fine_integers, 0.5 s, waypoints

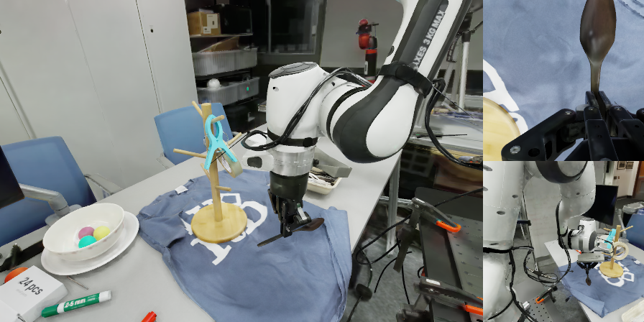R 472 97 88, 1 -4 -100, -80 60 -3, 8. Camera 344 491 470, 46 -77 -45, -87 -50 -4
47179,9653,8807,13963,-28008,563,769

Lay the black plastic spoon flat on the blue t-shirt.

46769,10667,2464,14754,-27339,545,0
